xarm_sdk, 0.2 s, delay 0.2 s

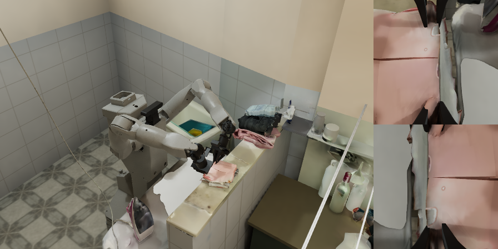R 647 -232 375, 6 40 -91, 100 2 7, 10. L 644 -128 369, 5 -75 -66, -100 0 -7, 10. Base. Camera 1290 -1366 1572, -46 68 -56, 83 56 0
right.set_servo_cartesian([646.9, -232.3, 374.8, 175.6, -23.6, 93.0])
right.set_gripper_position(99)
left.set_servo_cartesian([644.1, -128.2, 369.0, -174.0, -48.3, -94.4])
left.set_gripper_position(90)
base.move(0.0, 0.0, 0.0)

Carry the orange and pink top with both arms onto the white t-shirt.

right.set_servo_cartesian([640.8, -234.1, 367.3, 177.8, -23.5, 92.1])
right.set_gripper_position(0)
left.set_servo_cartesian([640.4, -128.9, 362.9, -175.6, -47.4, -93.0])
left.set_gripper_position(0)
